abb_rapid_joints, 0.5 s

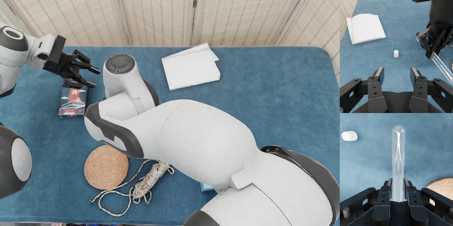R joints 22 39 16 -99 0 140 61, 538 174 71, -5 17 -98, -95 -31 0, 19. L joints 10 43 10 -84 -53 97 88, 659 278 143, -4 -76 -64, -100 5 1, 46. Camera 234 -19 877, 38 3 -92, 5 -100 -1
T_ROB_R: MoveAbsJ [22.1,39.4,15.7,-98.7,-0.4,139.9,61.1], vmax, fine, tool0;
T_ROB_R: g_MoveTo 18.9;
T_ROB_L: MoveAbsJ [9.6,43.4,10.3,-84.1,-52.7,96.8,88.1], vmax, fine, tool0;
T_ROB_L: g_MoveTo 46.0;

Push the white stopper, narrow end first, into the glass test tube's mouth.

T_ROB_R: MoveAbsJ [16.6,30.2,16.3,-109.3,2.6,141.2,59.2], vmax, fine, tool0;
T_ROB_R: g_MoveTo 0.0;
